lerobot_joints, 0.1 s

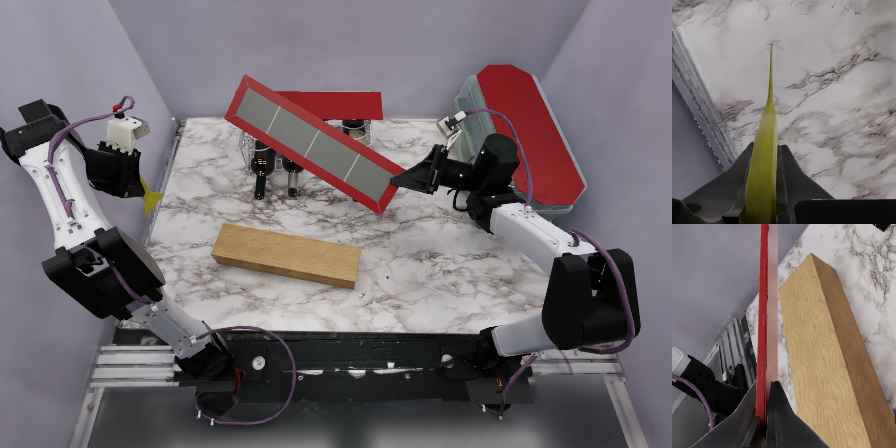R joints 8 85 51 32 -63 47, 336 -94 258, 33 94 -3, 60 -23 -77, 3. L joints 34 102 109 -77 29 53, 337 472 227, 49 -22 -84, -41 -91 0, 7. Camera -110 43 852, 49 -1 -87, -1 -100 0
{"right_j1.pos": 7.7, "right_j2.pos": 85.2, "right_j3.pos": 51.3, "right_j4.pos": 31.6, "right_j5.pos": -62.9, "right_j6.pos": 47.4, "right_grip.pos": 4, "left_j1.pos": 34.0, "left_j2.pos": 102.5, "left_j3.pos": 109.0, "left_j4.pos": -77.4, "left_j5.pos": 28.7, "left_j6.pos": 53.3, "left_grip.pos": 8}

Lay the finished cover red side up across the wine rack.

{"right_j1.pos": 8.6, "right_j2.pos": 80.1, "right_j3.pos": 51.1, "right_j4.pos": 28.0, "right_j5.pos": -61.5, "right_j6.pos": 19.2, "right_grip.pos": 0, "left_j1.pos": 34.0, "left_j2.pos": 102.5, "left_j3.pos": 109.0, "left_j4.pos": -77.4, "left_j5.pos": 28.7, "left_j6.pos": 53.3, "left_grip.pos": 0}
